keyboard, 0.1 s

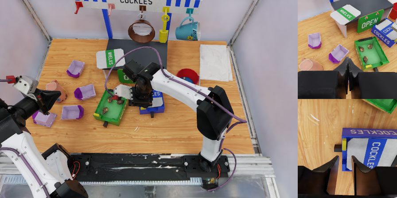R -10 748 359, -26 97 -2, -13 -2 99, 25. L -332 595 327, 50 22 84, 86 1 -52, 0. Camera 855, 1 89 46, 100 -2 0

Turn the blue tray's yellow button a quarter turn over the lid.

-
